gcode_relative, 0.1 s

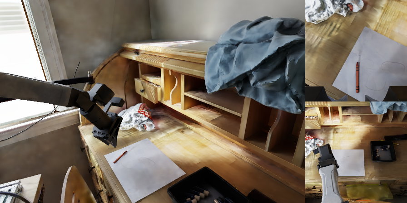R 459 136 92, 49 22 -85, 44 -90 2, 33. Camera 292 -462 512, 48 78 -39, 83 -55 -7

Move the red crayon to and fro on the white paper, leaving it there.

G91 G1 X0.1 Y0.2 Z0.4 A0.0 B0.0 C0.0 S33.6
